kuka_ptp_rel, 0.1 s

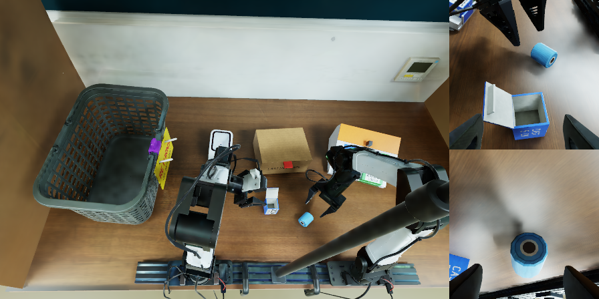R joints 9 101 56 -61 -25 54, 209 -144 57, -32 37 -87, -73 -68 -2, 63. L joints -12 92 43 -29 61 78, 231 50 112, -8 -88 -46, -100 9 0, 62. Camera -119 211 940, 54 -3 -84, 0 -100 4

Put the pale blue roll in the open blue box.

R: PTP_REL {A1 0.61, A2 0.30, A3 -1.15, A4 1.77, A5 -0.13, A6 0.96}
R: GRIP(63.1)
L: GRIP(62.3)
